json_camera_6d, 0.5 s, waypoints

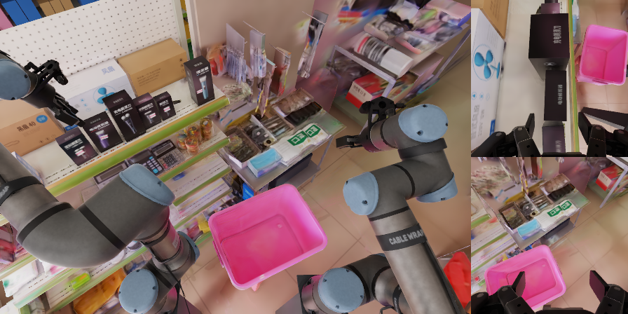R 369 -37 826, -1 10 99, 100 -1 1, 88. L -502 -125 845, 27 36 89, 62 64 -45, 64. Camera 788, -1 -57 -82
{"right": {"position": [0.369, -0.037, 0.826], "rotation": [-0.014, -0.995, 0.101, 1.000, -0.013, 0.010], "gripper": 0.088}, "left": {"position": [-0.502, -0.125, 0.845], "rotation": [0.737, -0.674, 0.051, 0.620, 0.644, -0.449], "gripper": 0.064}}

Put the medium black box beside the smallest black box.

{"right": {"position": [0.370, -0.037, 0.825], "rotation": [-0.014, -0.995, 0.101, 1.000, -0.013, 0.009], "gripper": 0.088}, "left": {"position": [-0.547, -0.118, 0.795], "rotation": [0.711, -0.700, 0.064, 0.649, 0.620, -0.441], "gripper": 0.064}}
